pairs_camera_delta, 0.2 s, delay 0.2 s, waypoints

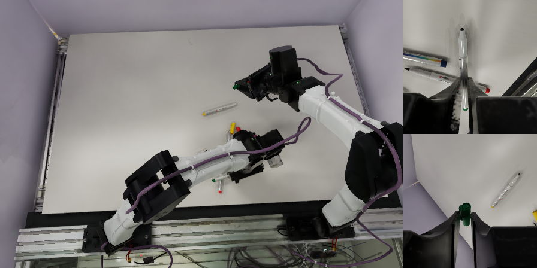R 127 -159 866, -40 -28 87, 40 80 45, 14. L 99 129 863, 9 33 94, 33 88 -35, 9. Camera 884, 1 -36 -93

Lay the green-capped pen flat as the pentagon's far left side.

R: position x=+1 y=+0 z=+0 rotation rx=+0.0 ry=-0.5 rz=-0.2 grip=-14 | L: position x=-31 y=-31 z=-38 rotation rx=-7.9 ry=+4.9 rz=-10.2 grip=-9
